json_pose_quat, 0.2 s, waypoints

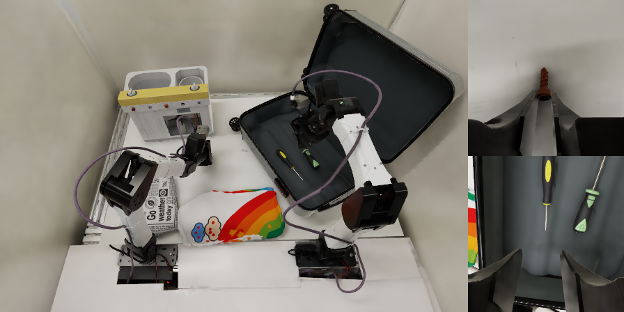R 327 -240 228, 36 27 -89, 59 -81 -1, 42. L 396 117 28, 72 -21 -66, -12 -98 18, 13. Camera -174 -17 949, 53 2 -85, 1 -100 -2
{"right": {"position": [0.327, -0.240, 0.228], "rotation": [0.076, -0.925, -0.302, -0.219], "gripper": 0.042}, "left": {"position": [0.396, 0.117, 0.028], "rotation": [0.106, 0.911, -0.018, 0.398], "gripper": 0.013}}

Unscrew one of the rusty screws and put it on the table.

{"right": {"position": [0.326, -0.240, 0.228], "rotation": [0.077, -0.925, -0.302, -0.219]}, "left": {"position": [0.397, 0.115, 0.029], "rotation": [0.109, 0.911, -0.020, 0.397], "gripper": 0.000}}
